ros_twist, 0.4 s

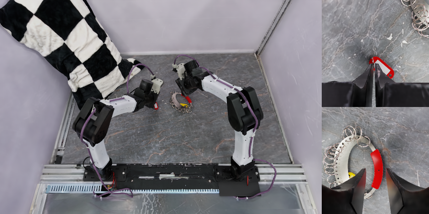R 424 -86 57, 44 33 -83, 62 -78 2, 32. L 377 84 30, 57 -37 -73, -54 -84 0, 2. Camera -167 14 956, 48 3 -88, 1 -100 -3

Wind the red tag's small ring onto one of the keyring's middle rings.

right_twist: {linear: {x: 0.018, y: -0.016, z: -0.001}, angular: {x: -0.02, y: 0.06, z: 0.28}}
right_gripper: {position: 0.032}
left_twist: {linear: {x: 0.000, y: 0.000, z: 0.000}, angular: {x: 0.00, y: 0.00, z: 0.00}}
left_gripper: {position: 0.000}
